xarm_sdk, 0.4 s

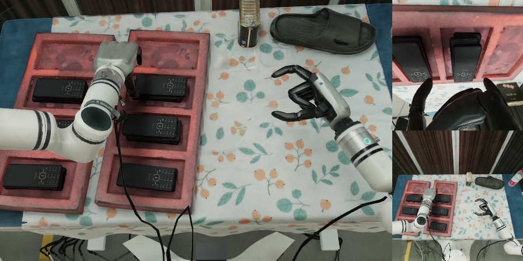R 408 -127 196, 4 95 32, 100 -6 7, 75, tips -39 80 130, -50 143 138, -41 82 79, -53 83 61, -69 81 50. L 504 175 114, 4 -50 -86, 100 -5 8, 76, tips 38 79 128, 57 142 138, 53 77 89, 60 78 64, 75 77 52. Camera 1 -3 890, 43 5 -90, 2 -100 -4
right.set_servo_cartesian([408.2, -126.7, 196.2, 11.5, -70.9, -104.4])
right.set_gripper_position(610)
right.move_thumb(-39.3, 79.7, 130.0)
right.move_index(-50.3, 142.5, 138.1)
right.move_middle(-41.4, 81.8, 78.7)
right.move_ring(-52.5, 82.9, 60.9)
right.move_little(-68.6, 80.7, 49.6)
left.set_servo_cartesian([504.4, 174.7, 113.9, 174.8, 29.7, 84.6])
left.set_gripper_position(618)
left.move_thumb(37.7, 79.1, 128.1)
left.move_index(57.1, 141.7, 138.2)
left.move_middle(52.9, 77.2, 89.2)
left.move_ring(59.7, 77.9, 64.3)
left.move_little(74.6, 76.8, 51.8)

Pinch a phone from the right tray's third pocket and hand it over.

right.set_servo_cartesian([415.0, -77.6, 191.5, 0.3, -59.9, -89.8])
right.set_gripper_position(606)
left.set_servo_cartesian([522.8, 141.7, 81.6, 180.1, 30.2, 86.8])
left.set_gripper_position(610)
